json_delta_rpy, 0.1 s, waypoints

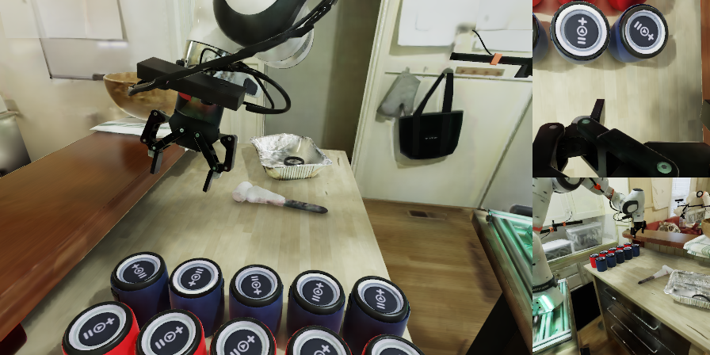R 686 304 207, 13 35 -93, 93 28 24, 85. Camera 372 624 440, 38 -80 -45, -89 -45 4

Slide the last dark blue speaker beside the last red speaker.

{"done": true}
